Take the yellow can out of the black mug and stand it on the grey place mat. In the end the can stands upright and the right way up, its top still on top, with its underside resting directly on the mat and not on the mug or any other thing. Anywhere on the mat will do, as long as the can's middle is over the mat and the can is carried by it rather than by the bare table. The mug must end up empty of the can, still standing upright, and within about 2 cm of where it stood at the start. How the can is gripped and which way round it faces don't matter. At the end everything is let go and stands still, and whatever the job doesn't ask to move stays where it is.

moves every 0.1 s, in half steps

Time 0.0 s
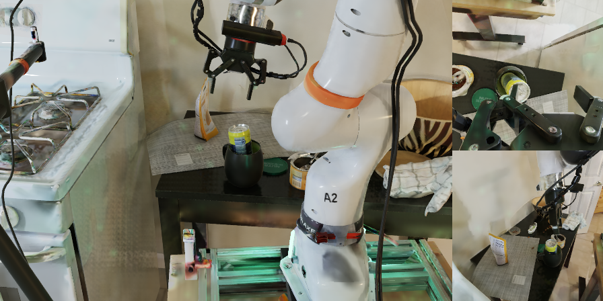C530 R498626532481594473402479495088e545513446

R505512509509494488500
R511524517517490477500
R512532523523486467500
R511534521523488467500
R509532518521490471500
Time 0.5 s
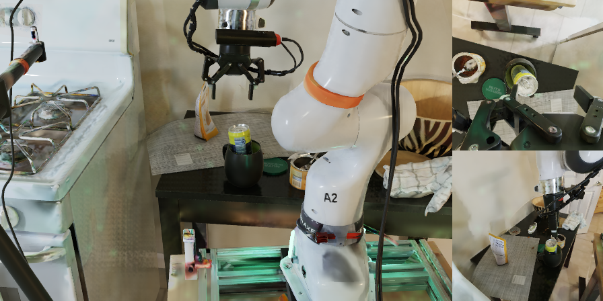C530 R500629535496598481401494486088e544513446

R509524513515494481500
R511520512514496483500
R512518514512498484500
R512518514514496483500
R509518513516496483500
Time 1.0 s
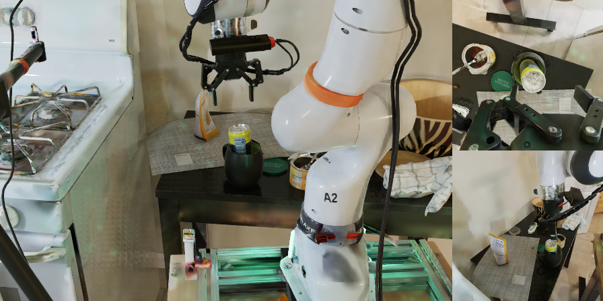C530 R501632537507599488402505481088e543513447

R509520513516496483500
R507514508511498487500
R507510505508500493500
R507506505505502497500
R507504505
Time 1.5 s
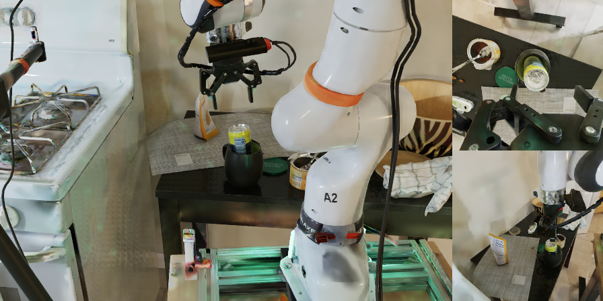C530 R501634538513599493403511479088e542513448

R507504505
R507504505
R506504503
R505502502
hold
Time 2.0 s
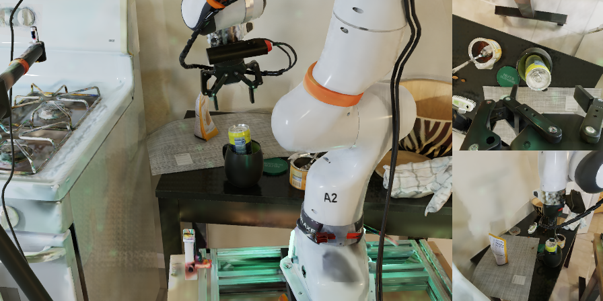C530 R502635539513599494403512481088e542513448

hold
hold
hold
R504520503
R507544508498500501500
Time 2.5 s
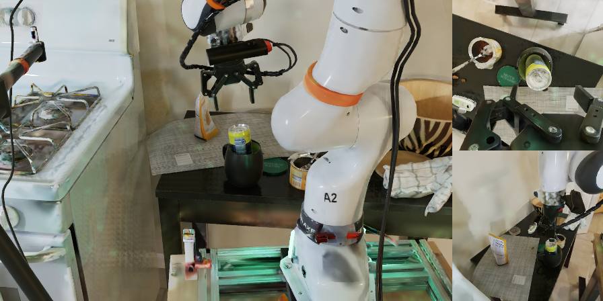C530 R503635539513599495403512481088e542514449

R510570510496500500500
R510588510494500501500
R507592510494500501500
R507588508
R506578503
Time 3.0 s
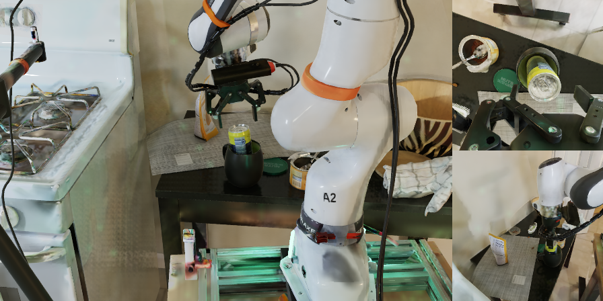C530 R505649540513599493403511480088e540514457

R505570502
R504552500
R503538501
R504524503
R502514504
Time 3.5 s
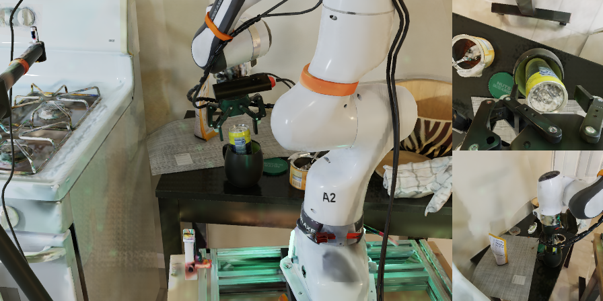C530 R505657540513599493403511480088e539516464

R504510503
R504508503
R504508503498500501492
R504508503498500501492
R504508503498500501489
